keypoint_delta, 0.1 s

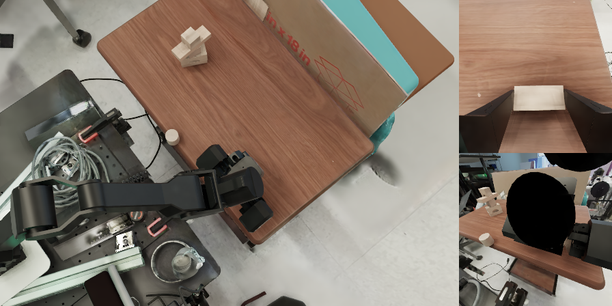R 42 1094 245, 46 81 36, 61 0 -79, 56. Camera 1115, 0 96 27, 100 0 0

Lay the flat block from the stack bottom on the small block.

R499501500504499495497499504
